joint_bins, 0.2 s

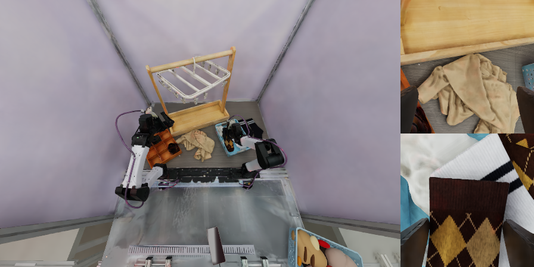R joints 15 82 30 10 -3 3, 323 -202 45, 70 25 -67, 28 -96 -7, 68. L joints -5 50 62 -41 5 -30, 272 245 298, 86 -18 -49, 9 -88 48, 88. Camera -188 4 950, 50 2 -86, -1 -100 -3

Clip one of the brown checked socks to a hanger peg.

128 125 129 125 129 128 178 128 128 128 128 128 128 255
